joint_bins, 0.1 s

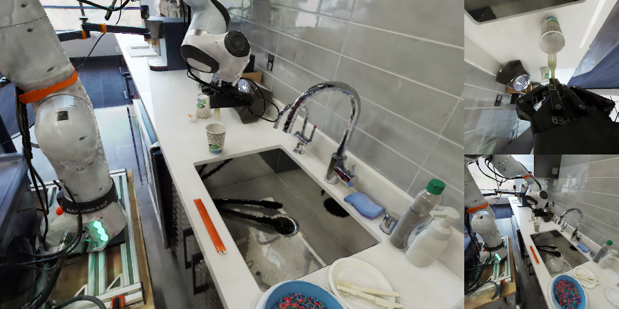R joints 7 -10 13 -145 71 136 -116, 439 277 418, 11 70 -70, -99 14 -1, 10. Camera 125 -607 806, 33 75 -57, 93 -37 5

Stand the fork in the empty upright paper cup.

128 133 129 128 132 131 122 1
